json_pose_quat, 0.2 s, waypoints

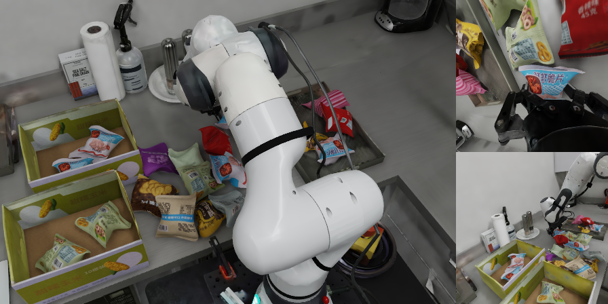R 667 -168 24, -12 -30 -95, 39 86 -32, 85. Camera -301 267 1103, 59 -25 -76, -40 -92 -1
{"arm": {"position": [0.667, -0.168, 0.024], "rotation": [0.028, -0.205, -0.965, 0.161], "gripper": 0.085}}

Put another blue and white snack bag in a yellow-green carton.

{"arm": {"position": [0.667, -0.170, 0.025], "gripper": 0.080}}
